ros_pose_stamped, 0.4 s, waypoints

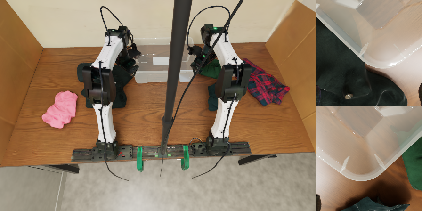R 419 -229 162, 12 1 -99, 69 -72 8, 93. L 420 175 159, 12 -3 -99, -70 -72 -6, 93. Camera -190 38 893, 46 -3 -89, -4 -100 1
right_pose: {position: {x: 0.4195, y: -0.2290, z: 0.1619}, orientation: {x: 0.926, y: 0.373, z: 0.056, w: 0.018}}
right_gripper: {position: 0.0928}
left_pose: {position: {x: 0.4198, y: 0.1749, z: 0.1589}, orientation: {x: -0.924, y: 0.377, z: -0.062, w: 0.010}}
left_gripper: {position: 0.0928}

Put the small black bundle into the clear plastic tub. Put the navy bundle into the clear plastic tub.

right_pose: {position: {x: 0.3974, y: -0.2494, z: 0.1770}, orientation: {x: 0.990, y: 0.134, z: 0.048, w: 0.015}}
right_gripper: {position: 0.0684}
left_pose: {position: {x: 0.4332, y: 0.2181, z: 0.1724}, orientation: {x: -0.952, y: 0.295, z: -0.080, w: 0.010}}
left_gripper: {position: 0.0548}
